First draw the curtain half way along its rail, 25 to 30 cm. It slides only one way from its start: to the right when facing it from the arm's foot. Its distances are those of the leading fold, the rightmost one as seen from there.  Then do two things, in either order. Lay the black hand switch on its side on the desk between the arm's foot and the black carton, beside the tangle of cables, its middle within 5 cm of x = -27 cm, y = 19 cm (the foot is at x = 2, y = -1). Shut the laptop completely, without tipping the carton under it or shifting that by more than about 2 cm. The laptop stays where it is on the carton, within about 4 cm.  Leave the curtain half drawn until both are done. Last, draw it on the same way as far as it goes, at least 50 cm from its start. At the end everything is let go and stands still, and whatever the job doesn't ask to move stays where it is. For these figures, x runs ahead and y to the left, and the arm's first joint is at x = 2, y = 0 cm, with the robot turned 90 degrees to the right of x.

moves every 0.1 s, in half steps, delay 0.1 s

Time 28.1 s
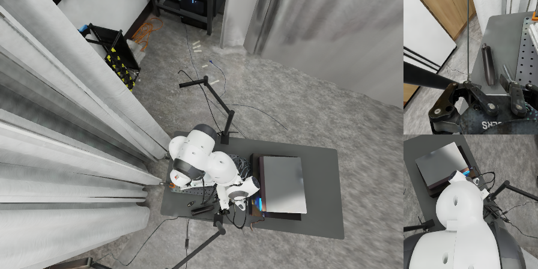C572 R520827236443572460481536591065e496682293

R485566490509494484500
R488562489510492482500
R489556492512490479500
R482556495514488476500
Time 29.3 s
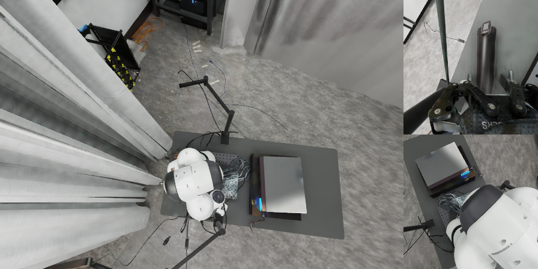C572 R510853234486596478474518595065e494686267

R496504499500500500460
R499500502500500500460
R499500502500498500460
R500500503500498500460
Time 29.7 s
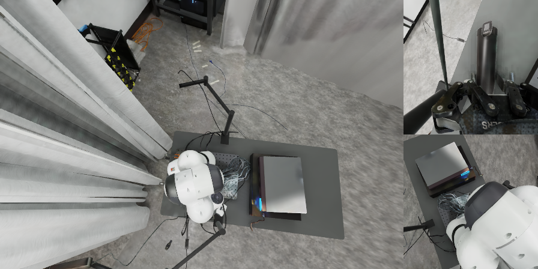C572 R509854234486597478474518595047e494687264

R500500503500500500460
R500500503500500500461
R500500503501500498461
R500500503501500498461
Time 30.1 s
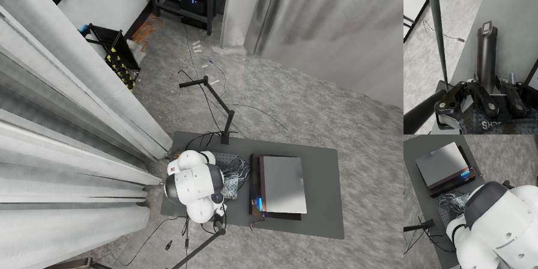C572 R509854234486596478473518595040e494687264

hold
hold
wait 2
R498482496497504505490
R497464493491506509490
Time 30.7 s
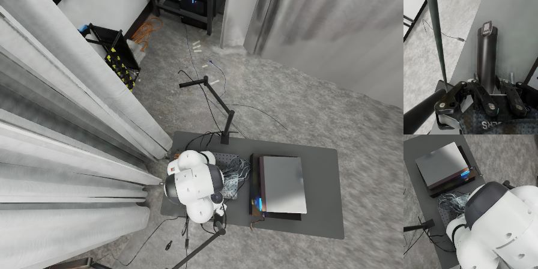C572 R509854234486597478474518595040e494687265

R502468490483508517490
R506490492480512522490
R522498493480512525490
R535484492481510521490
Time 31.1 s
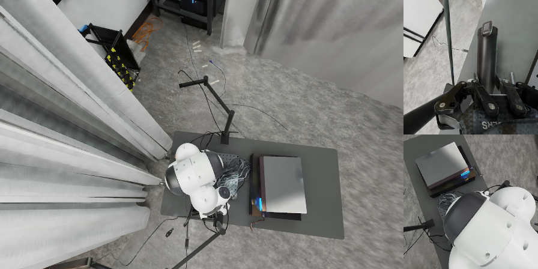C572 R509849233472591469478526594040e495684275

R533466499484506516490
R530462506492502511490
R515476506498500506490
R503490500
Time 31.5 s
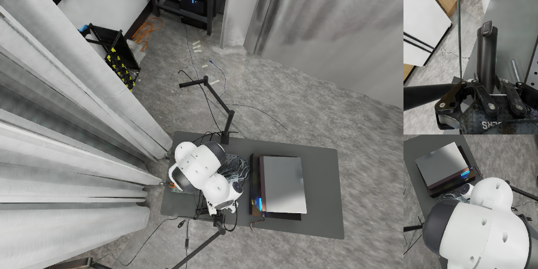C572 R516844233463584462478532592040e499683280

R494502498
hold
hold
hold
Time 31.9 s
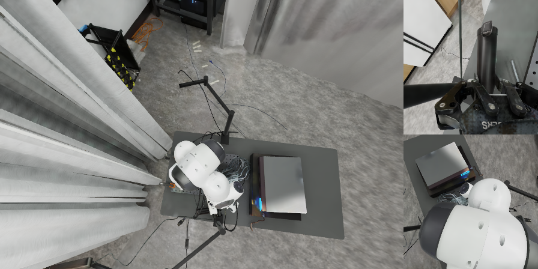C572 R516844233462584462478532592040e498683282

hold
R519482504498498503490
R536466511497496505490
R552458517499494504490
R548464519503492502490
R548476514506490499490
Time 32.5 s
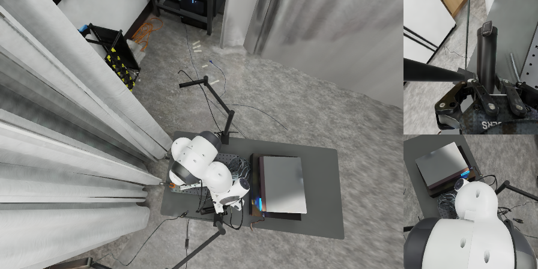C572 R524838235462583460474532591040e496682288

R554480513507488497490
R556488515508486496490
R558490511511486495490
R558498509512482494490
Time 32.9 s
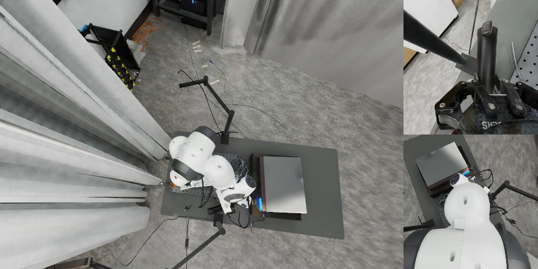C572 R536834237468586460466529590040e495682292

R560504505513480492490
R557512499515478489490
R556514493515478489490
R554522486514478490490
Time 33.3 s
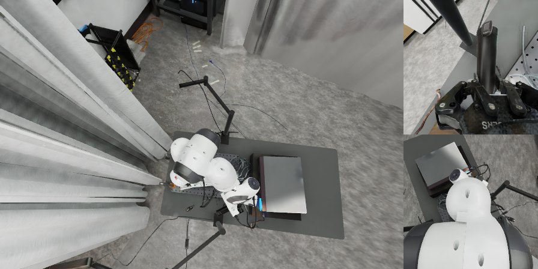C572 R548835238480592465454523586040e498683288

R552530485514476490490
R542536485511480491490
R528532485507486493490
R520526489503490495490
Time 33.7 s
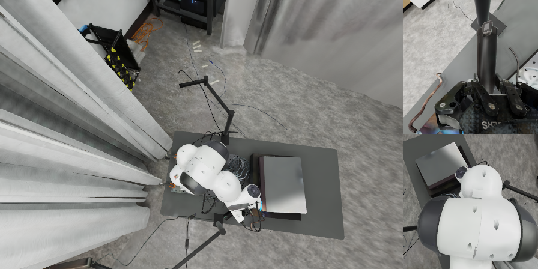C572 R557841235491595471442518579040e504685278

R516514494502494497490
R509514494502496497490
R505514496
R506518495
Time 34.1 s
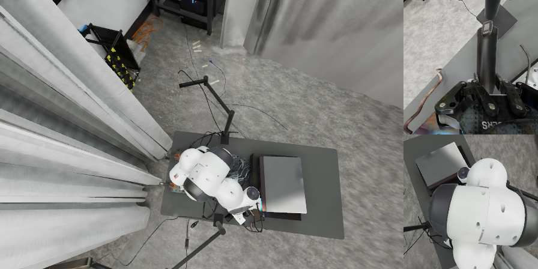C572 R560845234494596473439518577040e508687273

R506516495501498498490
R508512496
R505512496
R505512496501498498490
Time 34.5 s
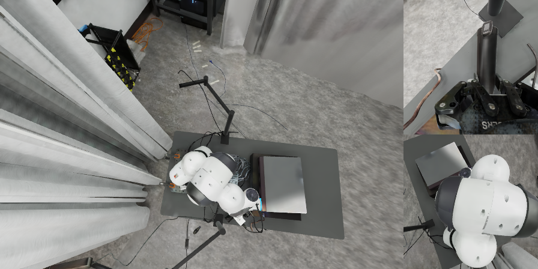C572 R561848233495596474438518576040e511689269

R506510499
R503504500
hold
hold
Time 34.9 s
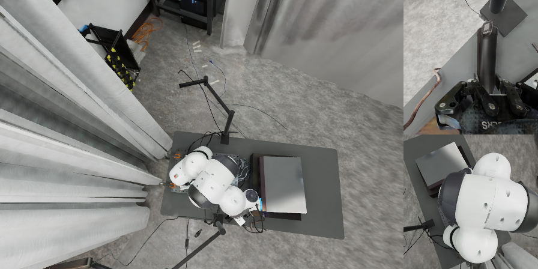C572 R561850233496597474437518576040e512690267

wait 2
R502504501
R501510498501498498490
R501516498
R502514497
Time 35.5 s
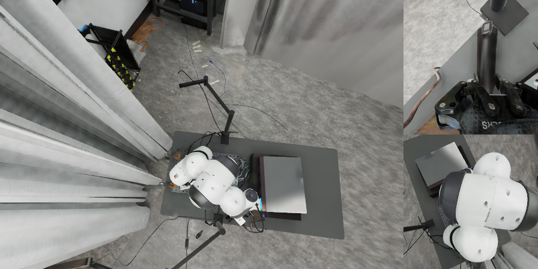C572 R561851233497597474437518576040e513690266

R501512498
R503512500
R500512500
R501514498
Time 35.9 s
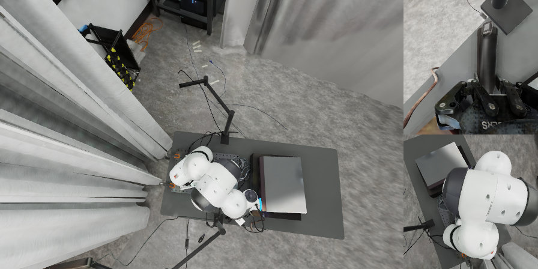C572 R562853233497597474437518575040e515692264

R500500500
hold
hold
hold
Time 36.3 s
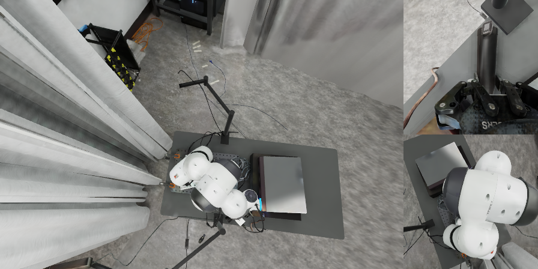C572 R562853233497597474437518576040e515692264

R500500500500500500525
R500500500500500500525
R500500500500500500525
R500500500500500500518
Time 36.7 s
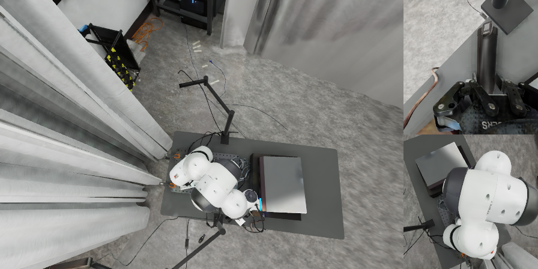C572 R562853233497597474437518576051e515692264

R499500502500500500508
hold
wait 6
R500454510
R499406519498500499500
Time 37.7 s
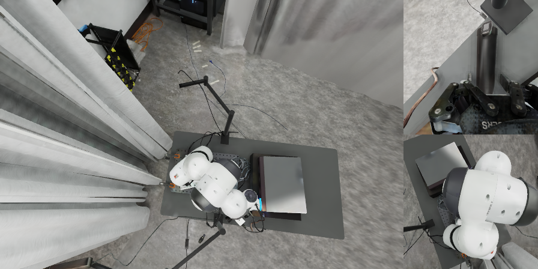C572 R562852233497597475437518576065e512691267

R493374524497498498500
R486384527498498496500
R491394523501498496500
R493392524501498496500
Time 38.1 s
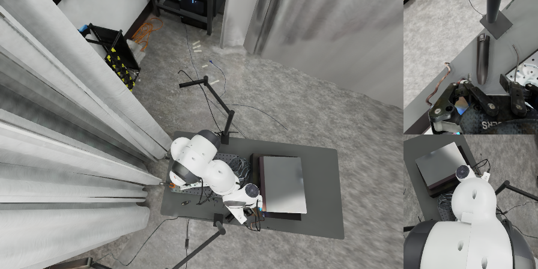C572 R561829237501596472437522574065e493683291

R490390528499498494500
R489392526497498493500
R490392528496498492500
R493392531495496489500
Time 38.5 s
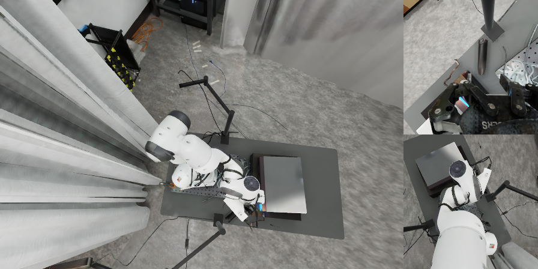C572 R560805241506595469437528573065e466688311

R490394535495496489500e393576572
R488396535494498491500e414580574
R490394535491498489500
R494394540489496488500
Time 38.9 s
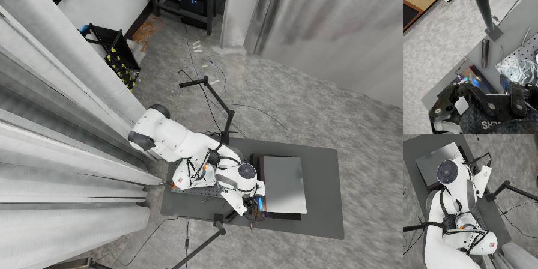C572 R558782247514592463439538570065e444702325

R497442529497496493500
R498488513e499512516
R505512496e520490517
R505502496
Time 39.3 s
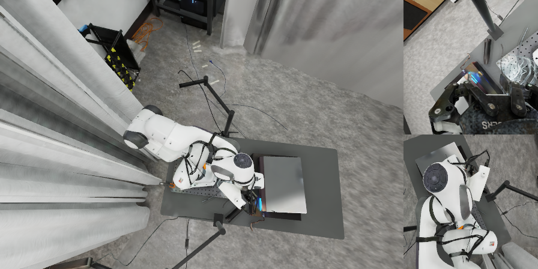C572 R556771251518590460440542568065e436711328

R503498507
R503498510
hold
hold
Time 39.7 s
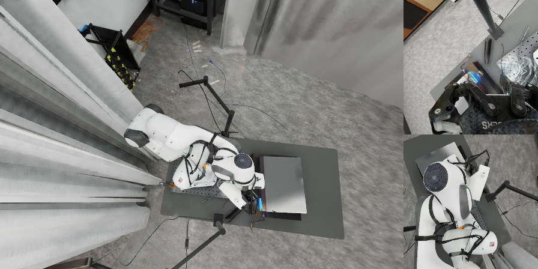C572 R557771252518590460439542568065e437711330

hold
hold
hold
R500500497500502500500e502500504
R497498490500506500500e506500509
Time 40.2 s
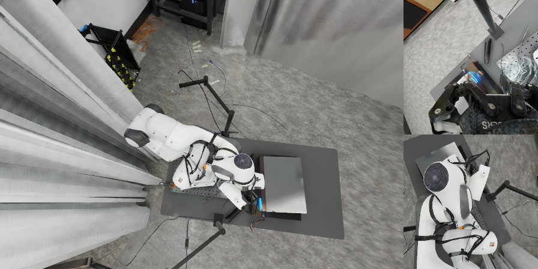C572 R557771252518590461440542568065e437711330

R492494480500510497500e511500515
R486490471501514496500e515500520
R478488462502520494500e519502525
R471486455503524495500e527500528
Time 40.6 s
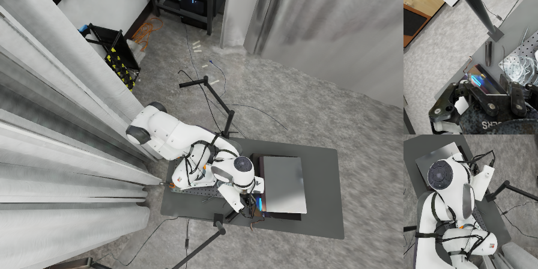C572 R555770247517590459447543573065e440711334

R465482449503528495500e533498533
R457480443503532492500e539498535
R449478437503534492500e545498537
R438476435504538491500e551500538
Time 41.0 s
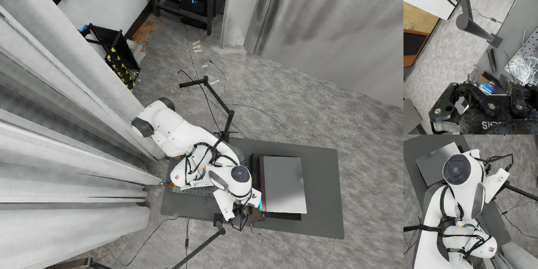C572 R546766235512590458467543584065e448711341

R428472432502542490500e560498540
R418472433502544490500e566498539
R407472435501548488500e571498535
R397468438501550488500e579498531
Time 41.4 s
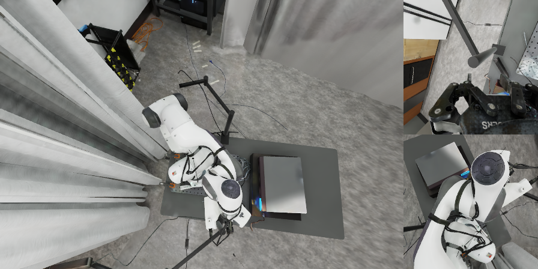C572 R530760221505590457500543590065e461711349

R385466444499552487500e585498525
R374466453499556487500e591498520
R364464464498558486500e593498514
R356462475496558488500e597498504
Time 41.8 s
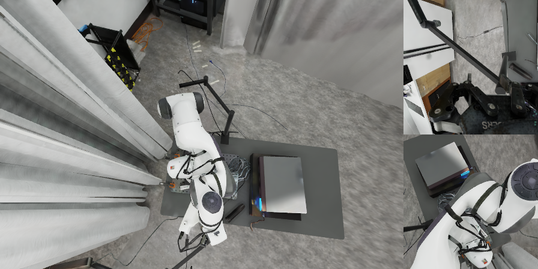C572 R504753209496590456540542581065e480710354

R350462488495558487500e600496497
R344462503495560487500e602496486
R341462521494562488500e604496477
R342460538494564488500e601496468
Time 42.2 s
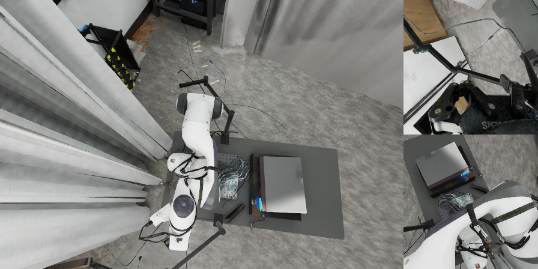C572 R471745208485589456576539552065e501710352

R344460555491564489500e597496458
R347460571488564489500e594496449
R355460589488564489500e590498441
R367462607489564492500e584498432
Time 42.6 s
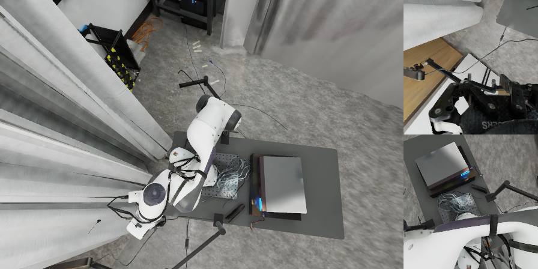C572 R438736221471587460594534506065e522709343

R378460622487562494500e576498426
R393462632487562494500e569498419
R407462643486562495500e560498415
R424460650488562496500e550498411
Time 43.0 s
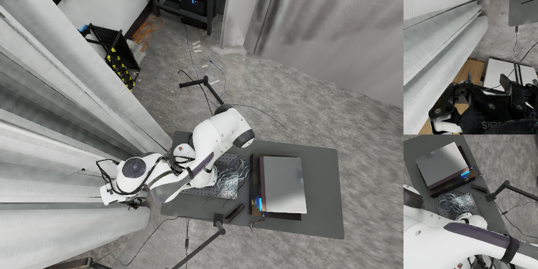C572 R412727248458585469586527458065e538709327

R441464654487560498500e543498408
R459464657487558498500e534498406
R475466658487556501500e525500408
R491466655487554501500e515500408
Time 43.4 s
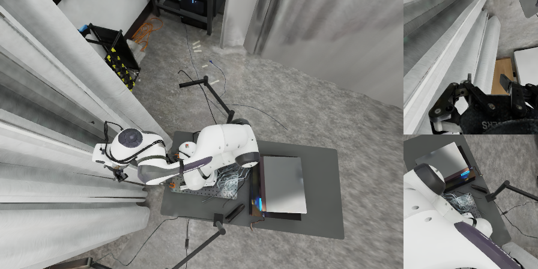C572 R400719281447583482558520421065e546708307

R506468648488554504500e509500411
R521468641488552504500e502500413
R530472631490548503500e496500419
R540474624490544503500e490500424
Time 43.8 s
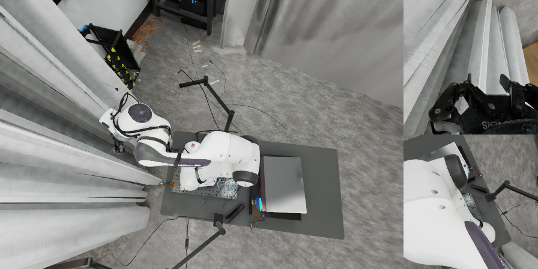C572 R402712313440580498522513403065e548708288

R546474613489542505500e487500432
R549476600491538506500e483500437
R553480588494536505500e481500443
R552482576495532504500e481500447
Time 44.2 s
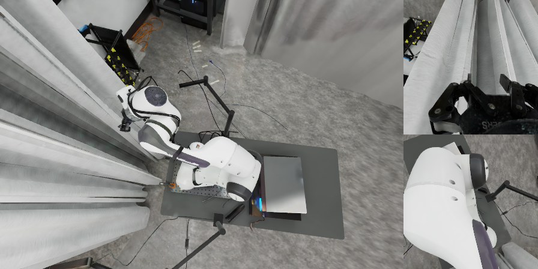C572 R412706337438578511490507401065e545708274

R550484564495528504500e482500456
R545486554495524504500e482500466
R541490543495520504500e485500472
R531492532496516502500e488500479
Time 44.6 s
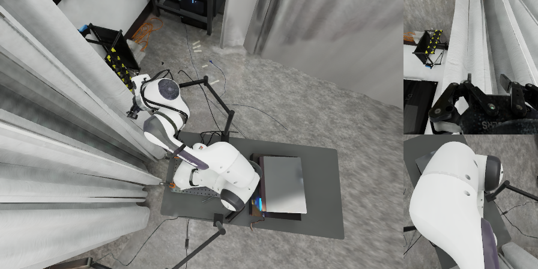C572 R422703350439577521470503405065e541708265

R524494522497512500500e490498486
R514498512497506500500e495498494
R505500506e498500499
hold
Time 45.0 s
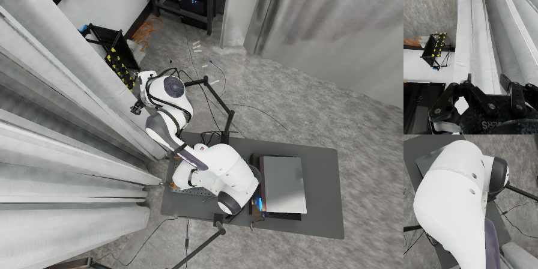C572 R426701354440576525463501407065e539708261

hold
hold
hold
R487492525501492508524
R474480550502484518524
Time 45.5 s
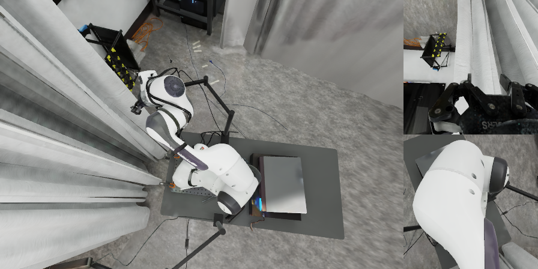C572 R426701355439576524464501407066e539708263

R474482555500484517521
R472482551501486516511
R470476550505486518500
R474484548503488517500
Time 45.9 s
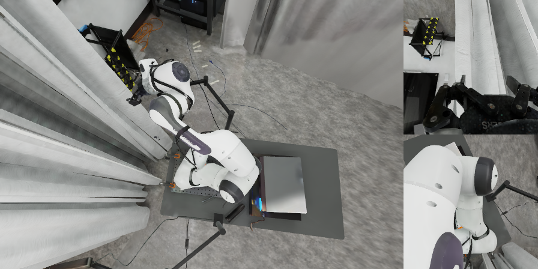C572 R420697365428567518475499403088e540704273

R468488549500486517500
R463482550503486519500
R467486548503488517500
R460494543504490515500
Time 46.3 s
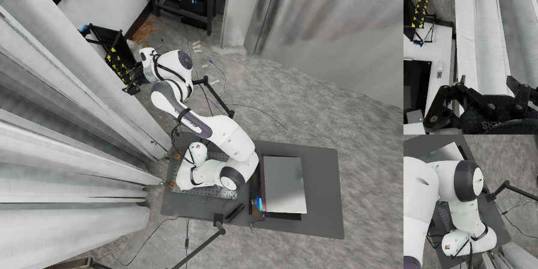C572 R414694376418557511485498401088e540702284

R454490541506490516500
R460496540504492515500
R451504534502492511500
R446504528502494511500
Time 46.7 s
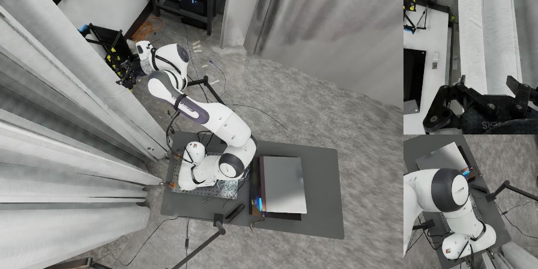C572 R405693384412548507492500400088e538699296

R449508528503496510500
R446516521503498507500
R446520511
R448518508500498503500
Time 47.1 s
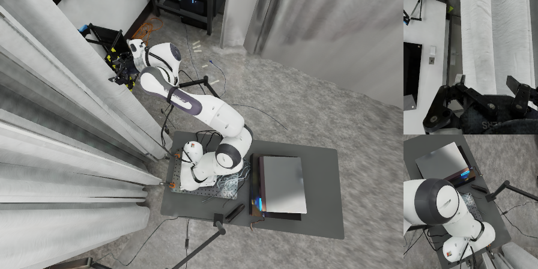C572 R394696389410543505495501400088e535697304

R461514507
R478508504
R490504503500500500460
R494502501500500500460
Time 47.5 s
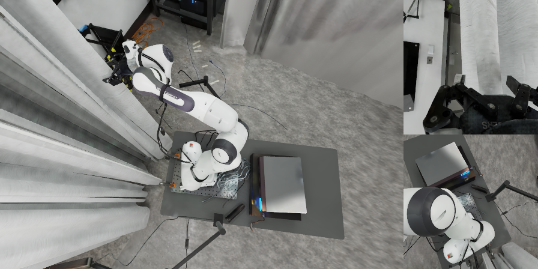C572 R387698389409542504495501400087e531696308

R499500502500500500460
R502500501500500500460
R500500503502502501460
R499500504502502501460
